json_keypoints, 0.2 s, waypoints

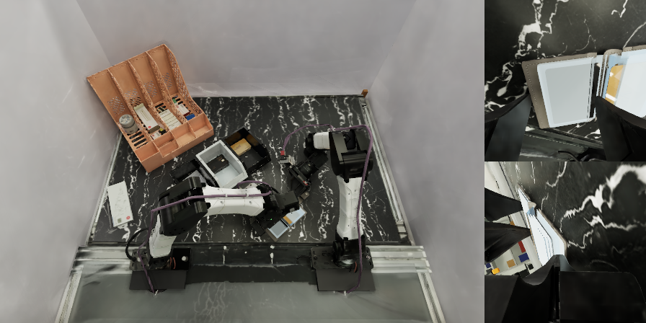R 227 -162 12, -50 70 -51, 31 -40 -86, 0. L 126 -72 22, 28 0 -96, 60 -78 17, 71. Camera -182 10 962, 51 1 -86, 0 -100 -2
{"right": {"points": [286.1, -246.9, 73.3, 223.4, -158.3, 21.1, 229.7, -166.3, 3.9]}, "left": {"points": [92.5, -72.4, 136.9, 153.0, -107.7, 29.4, 98.2, -37.0, 13.6]}}

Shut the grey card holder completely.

{"right": {"points": [287.1, -247.3, 70.0, 225.2, -159.3, 16.2, 232.0, -167.2, -0.9]}, "left": {"points": [97.8, -76.5, 139.7, 159.2, -111.8, 32.8, 103.5, -42.7, 16.2]}}
